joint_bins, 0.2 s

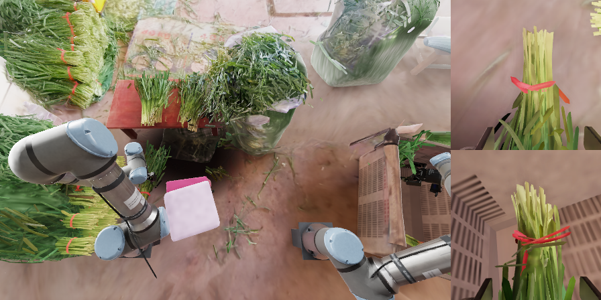R joints -150 -145 -74 -76 129 61, 359 -980 177, 38 60 -71, -79 61 10, 88. L joints -66 -122 -142 -20 105 205, 295 492 106, -33 14 -93, 8 99 12, 88. Camera 71 9 1229, 36 0 -93, 1 -100 0

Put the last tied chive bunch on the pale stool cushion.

128 128 128 128 128 128 254 128 127 129 128 129 128 255
